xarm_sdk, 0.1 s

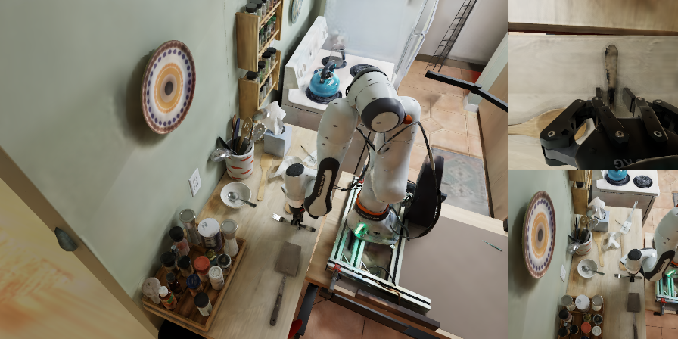R 245 107 19, -17 -1 -99, -4 100 -1, 40. Camera 134 843 1193, 27 -60 -75, -91 -42 0
arm.set_servo_cartesian([245.5, 107.2, 18.8, -179.6, -9.5, -177.8])
arm.set_gripper_position(382)

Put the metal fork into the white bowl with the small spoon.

arm.set_servo_cartesian([246.6, 105.0, 18.1, -179.6, -9.6, -177.3])
arm.set_gripper_position(389)
